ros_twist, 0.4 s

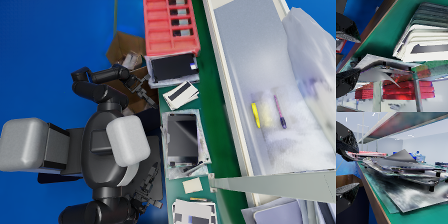R 171 -42 59, 51 85 -16, 1 -20 -98, 61. L 188 337 59, 65 -66 -38, 18 -35 92, 54. Camera 226 -150 1214, 3 36 -93, 100 -9 0

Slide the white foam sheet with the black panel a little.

right_twist: {linear: {x: -0.006, y: 0.063, z: -0.024}, angular: {x: 0.18, y: 0.15, z: 0.05}}
right_gripper: {position: 0.057}
left_twist: {linear: {x: -0.006, y: -0.002, z: -0.027}, angular: {x: -0.17, y: 0.13, z: 0.01}}
left_gripper: {position: 0.050}
